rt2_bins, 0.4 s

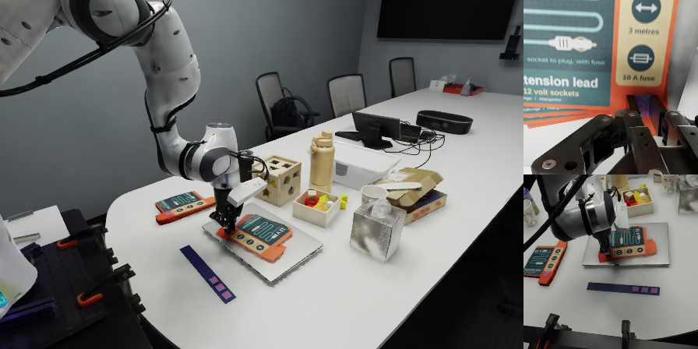R 553 29 45, 2 0 -100, -98 -20 -2, 18. Camera 123 -661 629, 57 69 -44, 77 -64 -2

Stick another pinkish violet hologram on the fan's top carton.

0 128 128 128 128 128 128 255
